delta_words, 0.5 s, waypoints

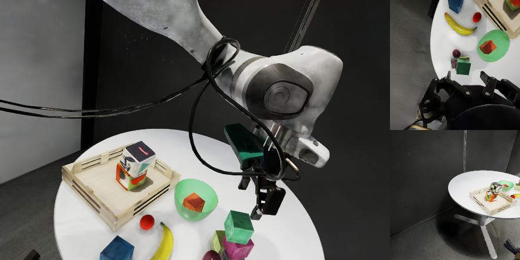R 215 303 345, 2 100 -1, -9 1 100, 88. Camera 526, 11 40 91, 96 -27 0

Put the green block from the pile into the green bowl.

R right 15 down 26 away 7 cw 1 tipleft 1
